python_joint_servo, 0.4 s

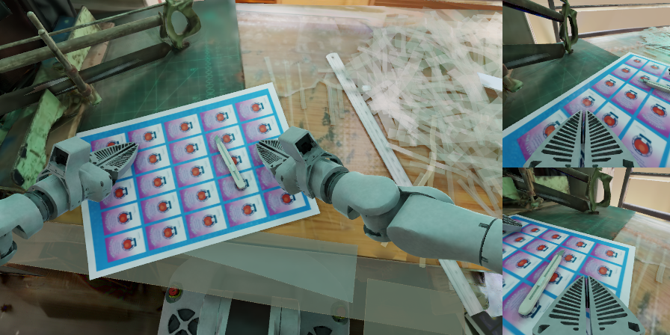R joints 4 -51 -117 -103 75 -1 -11, 578 5 21, 54 60 -60, 75 -67 1, 3. L joints 92 49 -5 -114 -42 33 -9, 545 291 21, 75 -30 -59, -38 -92 -1, 3. Camera 206 -48 802, 38 8 -92, 12 -99 -4
right.servo_j([0.069, -0.888, -2.039, -1.795, 1.317, -0.019, -0.192])
right.gripper.move(0.003)
left.servo_j([1.608, 0.862, -0.088, -1.985, -0.726, 0.581, -0.157])
left.gripper.move(0.003)

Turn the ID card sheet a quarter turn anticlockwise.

right.servo_j([0.069, -0.868, -2.029, -1.764, 1.346, -0.033, -0.177])
left.servo_j([1.609, 0.862, -0.089, -1.985, -0.726, 0.582, -0.158])
